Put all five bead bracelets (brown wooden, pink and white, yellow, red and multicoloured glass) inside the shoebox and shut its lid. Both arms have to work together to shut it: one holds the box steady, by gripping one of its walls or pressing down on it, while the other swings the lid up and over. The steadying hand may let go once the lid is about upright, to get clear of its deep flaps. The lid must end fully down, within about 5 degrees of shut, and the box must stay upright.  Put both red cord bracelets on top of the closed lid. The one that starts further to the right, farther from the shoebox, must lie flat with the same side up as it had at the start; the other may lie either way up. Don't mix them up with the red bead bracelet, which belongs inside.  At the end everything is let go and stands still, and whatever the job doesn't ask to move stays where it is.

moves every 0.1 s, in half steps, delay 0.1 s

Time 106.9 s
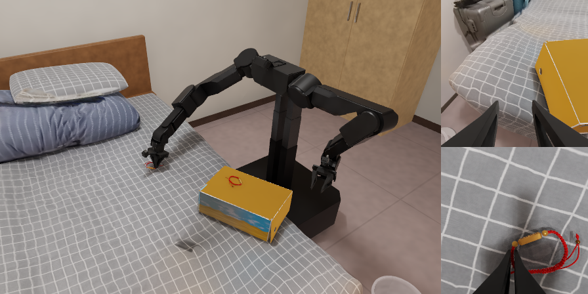C535 R413772593482595476421501562004e456694667 L600733505450538422416502555039e635648503

hold
R502480497
R507460493
R530422470499494502497
R552396448496488502497
R582394418493472503497
R601404409496464502497
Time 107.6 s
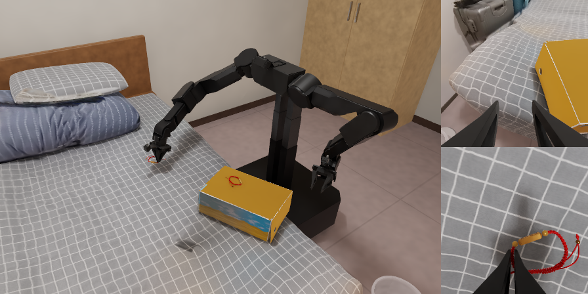C535 R420758588484596477420501559004e455690669 L600733505450538422416502555039e635648503

R609422407498458503497
R619434397496452502497e500496447
R629444389497446501497e502500429
R629448389496446499497
R621452393496448502497
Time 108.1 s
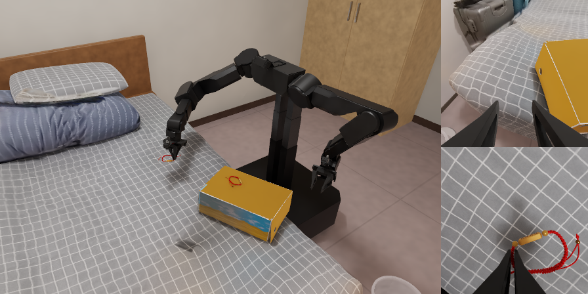C535 R445740568493596472404501527004e454687660 L600733505450538422416502555039e635648503

R623462397499450502497
R629474396500450500497
R629480396500452500497
R620492398502460501497
R613502401502466501497e545474381
